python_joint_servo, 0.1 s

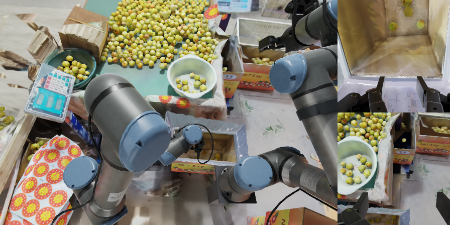R joints -72 -53 -111 -76 81 14, 374 -368 835, 52 1 -86, 0 -100 0, 88. L joints -141 -115 -137 -17 106 47, 214 -49 327, 23 16 -96, -97 16 -20, 45. Camera -172 15 1333, 50 -2 -87, 0 -100 2
right.servo_j([-1.261, -0.923, -1.943, -1.324, 1.419, 0.250])
right.gripper.move(0.088)
left.servo_j([-2.455, -2.010, -2.383, -0.289, 1.847, 0.820])
left.gripper.move(0.045)

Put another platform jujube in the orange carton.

left.servo_j([-2.452, -1.964, -2.424, -0.272, 1.855, 0.845])
left.gripper.move(0.046)
